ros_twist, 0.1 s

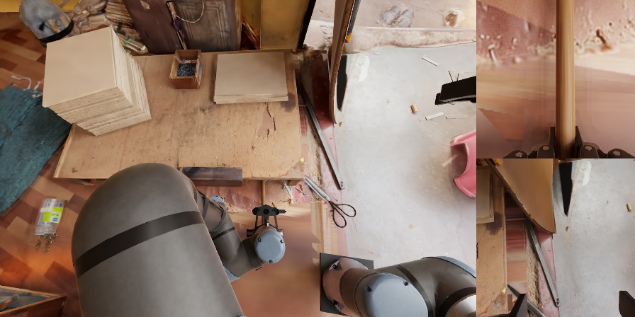R 379 -363 544, 46 -1 -89, 0 -100 1, 87. L 129 -42 24, 17 1 -99, 12 -99 1, 18. Camera 81 -2 886, 36 11 -92, 14 -99 -7

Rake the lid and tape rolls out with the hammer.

right_twist: {linear: {x: 0.000, y: 0.000, z: 0.000}, angular: {x: 0.00, y: 0.00, z: 0.00}}
right_gripper: {position: 0.087}
left_twist: {linear: {x: -0.200, y: 0.031, z: 0.002}, angular: {x: -0.01, y: 0.08, z: -0.03}}
left_gripper: {position: 0.000}
